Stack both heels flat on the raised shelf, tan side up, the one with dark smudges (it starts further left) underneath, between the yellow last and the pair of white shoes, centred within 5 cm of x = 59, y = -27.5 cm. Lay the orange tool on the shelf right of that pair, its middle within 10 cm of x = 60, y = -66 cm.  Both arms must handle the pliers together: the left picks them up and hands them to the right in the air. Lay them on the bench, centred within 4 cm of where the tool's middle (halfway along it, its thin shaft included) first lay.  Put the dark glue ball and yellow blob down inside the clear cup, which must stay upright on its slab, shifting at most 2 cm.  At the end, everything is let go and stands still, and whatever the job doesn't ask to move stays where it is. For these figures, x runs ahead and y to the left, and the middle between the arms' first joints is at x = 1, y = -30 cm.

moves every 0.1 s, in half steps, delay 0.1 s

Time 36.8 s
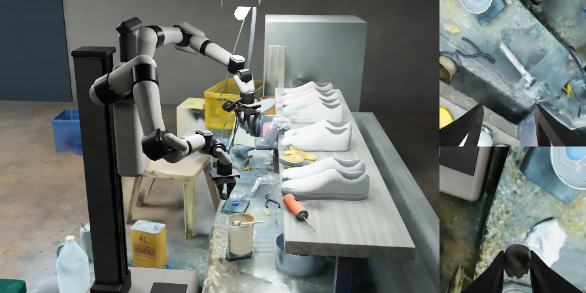C520 R507704687499600498597501524024e457628621 L527654741500600501443500582048e460571792

R547486622
R533492589
R521500564
R507504529e519492526
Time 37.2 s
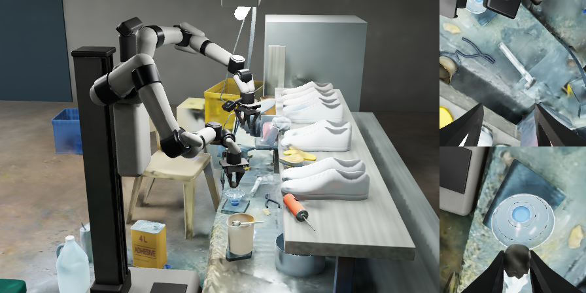C520 R514702705500600500597500525024e466632635 L527654741500600501443500582048e460571792

R499504508e511490507
hold
R500502496
R500502496
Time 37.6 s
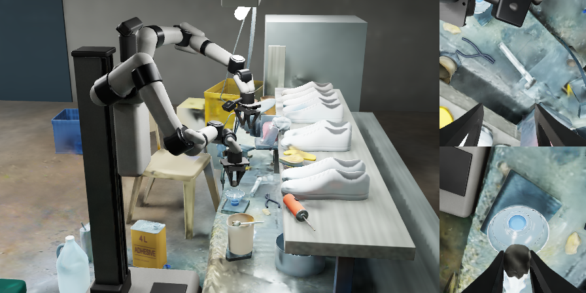C520 R514703707499600499597501525024e468632639 L527654741500600501443500582048e460571792

hold
R502518502
R505536506
R499548510
R497544514
R499532510
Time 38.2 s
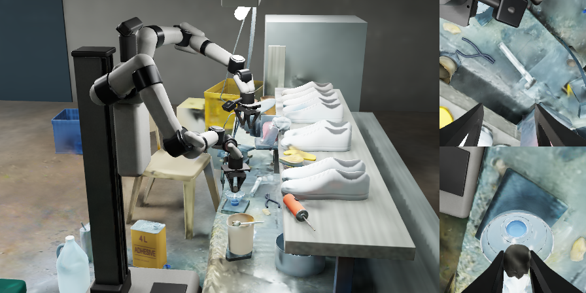C520 R515710707499600498597501524024e467634641 L527654741500600501443500582048e460571792

R499524506
R501512506502500498514
R501504506502500498511
R501500506502500500509
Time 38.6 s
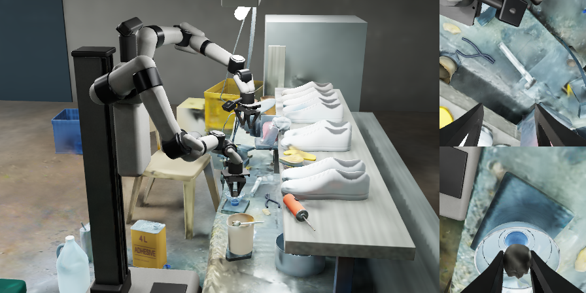C520 R515714707499600498597501524029e466636642 L527654741500600501443500582048e460571792

R501498506
R498498504
R498500504
hold
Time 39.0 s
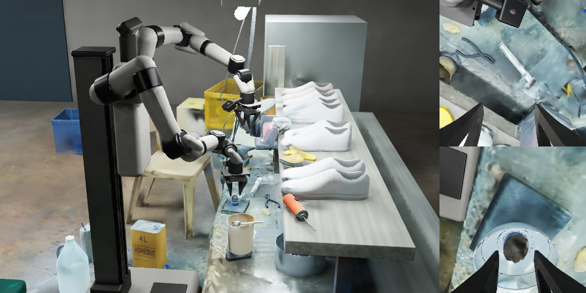C520 R515714708499600499597501523034e466636642 L527654741500600501443500582048e460571792

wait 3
R500480500
R500458500
R501436486500496500511
R499430470498494500511
R499422436496492500506
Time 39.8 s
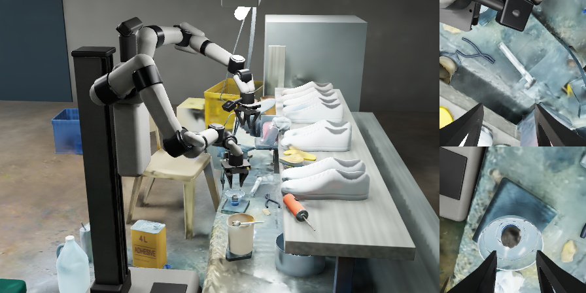C520 R516704709501600501596499526041e467632639 L527654741500600501443500582048e460571792

R499410416496490502500
R505414391496486502500e490406401 L505520487498496502500
R510424378496484500500e476400400 L509540475498490502500
R512438366496486498500 L515578450496472502500
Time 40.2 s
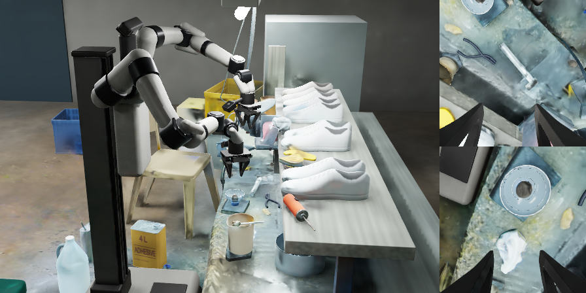C520 R515687694499600501593501536044e466619623 L528655739500600500442500582048e462573791

R512446364498486498500 L518604440496456502500
R506456363498488500500 L513614430492446505500
R502458363496490500500 L511608427491442507500
R501460375498494500500 L512604424493438507500
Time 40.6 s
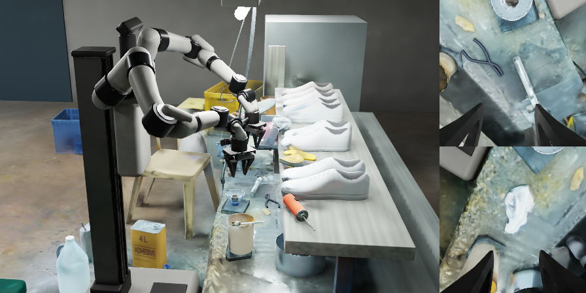C520 R517676666500600500588500547044e454603606 L532676726499600496416502555048e473587784

R500462387498496500500 L509604417492436505500
R498470418 L517602408490436503500e539626434
R498476442 L519606408488436505500e530634422
R499486472 L518606424490448505500
